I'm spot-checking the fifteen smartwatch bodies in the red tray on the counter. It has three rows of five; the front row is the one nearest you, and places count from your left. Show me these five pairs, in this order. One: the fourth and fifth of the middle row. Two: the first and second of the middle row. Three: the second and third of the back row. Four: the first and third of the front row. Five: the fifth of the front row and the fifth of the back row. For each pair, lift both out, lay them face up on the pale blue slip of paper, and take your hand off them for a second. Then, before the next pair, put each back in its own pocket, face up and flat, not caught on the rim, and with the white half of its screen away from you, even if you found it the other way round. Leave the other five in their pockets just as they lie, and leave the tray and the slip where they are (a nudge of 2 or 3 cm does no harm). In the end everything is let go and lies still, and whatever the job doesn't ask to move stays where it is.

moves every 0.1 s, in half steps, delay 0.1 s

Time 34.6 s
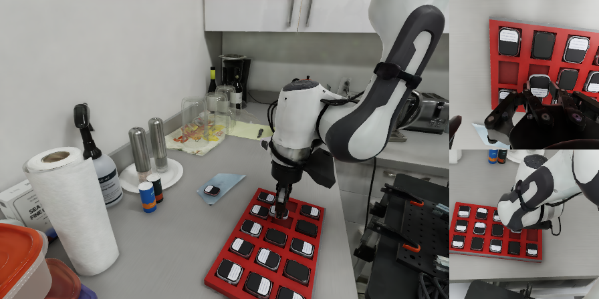C529 R542613357501600499462500408041e608456350

R515504497503516504490
R511508501503512504490
R511510501501510503490
R511514501502508501490
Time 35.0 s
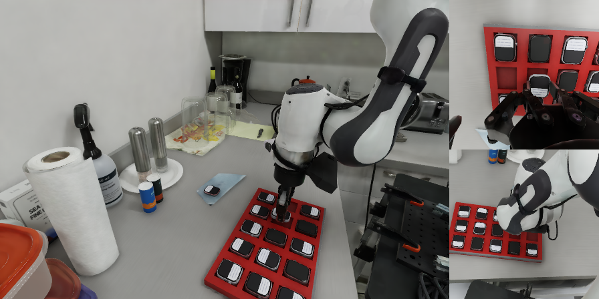C529 R542614357501600499458500409041e607456350

R509516500502508501490
R506512501502508501490
R504508500502508501490
R503504502502506501490
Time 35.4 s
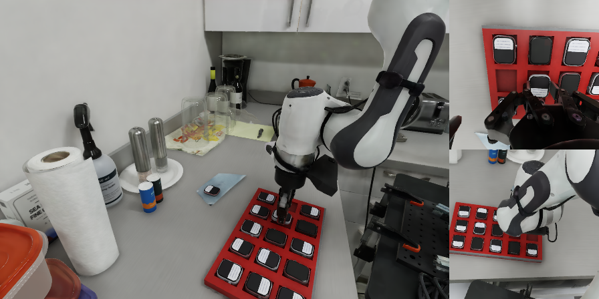C529 R543615357501600499458500409041e606457350

R503502504503506502490
R503500504503506502490
R503500504503506502490
hold
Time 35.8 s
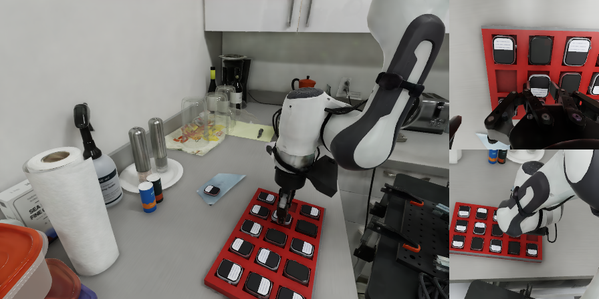C529 R543616357501600500456500410041e606457349

R504500500
R504500500
R503500502
hold
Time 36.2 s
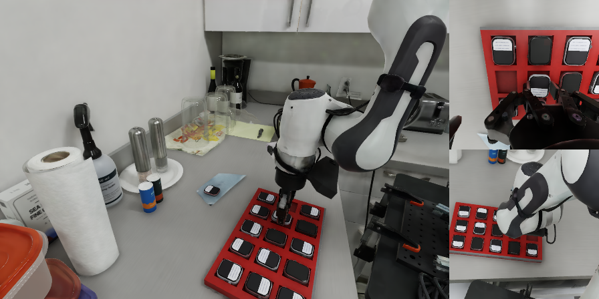C529 R543616357500600500455500411041e605457349

hold
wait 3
R501502498e501502503
R504510497e494506503
R504514497e491508504
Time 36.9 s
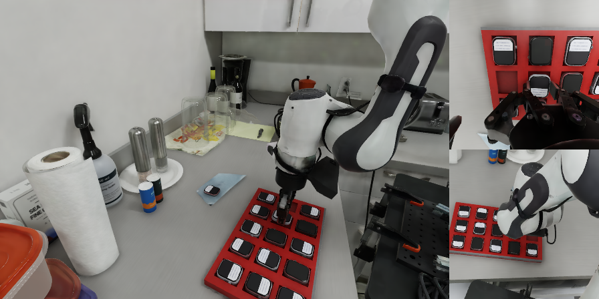C529 R543616357500600501455501411041e605457349

R504514497e491508504
R501512498
R498508499
R498506499
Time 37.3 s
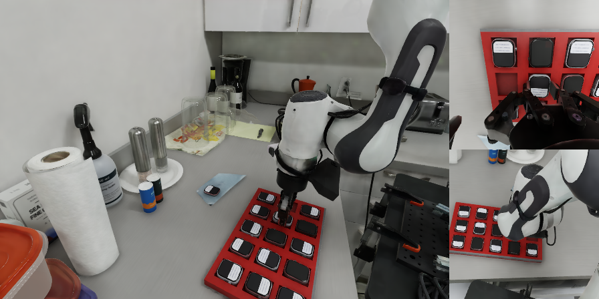C529 R544617357500600501455501411041e605458349

R497506501
R497506501
R497504501
R497504501
R496502500
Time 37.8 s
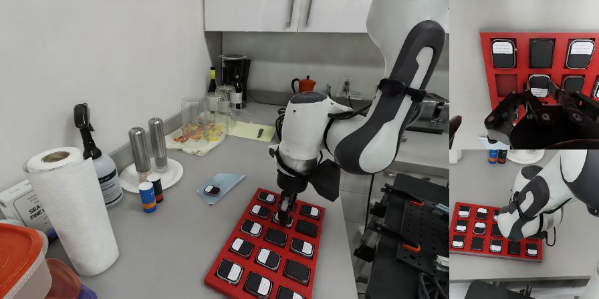C529 R544618357500600500455501411041e605458349

R495500502
R495500502
R496500503
hold
hold
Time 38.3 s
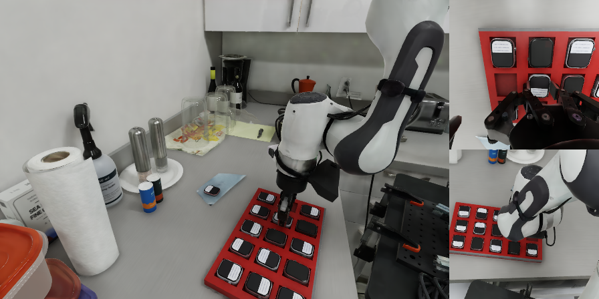C529 R544618357500600500455500411041e604458349

hold
hold
R503498499498500499514
R503498499498500499514
R503498499498500499514
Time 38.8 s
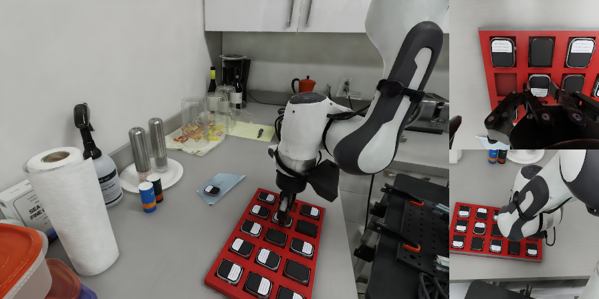C529 R544618357500600500455500411048e604458349

R503498499498500499508
R503488499
R503480499
R503458499
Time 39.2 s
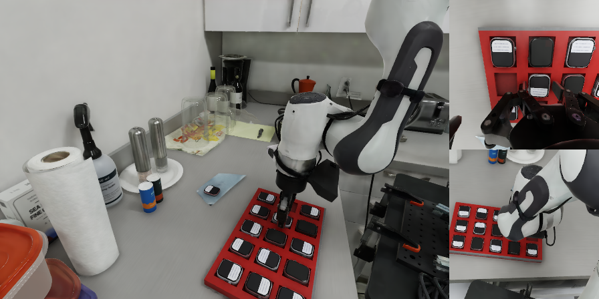C529 R544618357500600500455500411056e605458349

R504438500
R490434510
R477438521
R461452533
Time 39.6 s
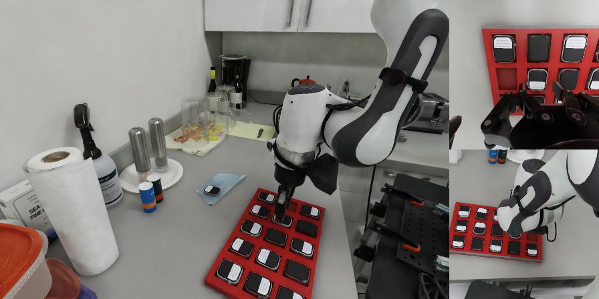C529 R542612358500600500455500411056e608456349

R445466540
R436480544
R430492543
R425502543
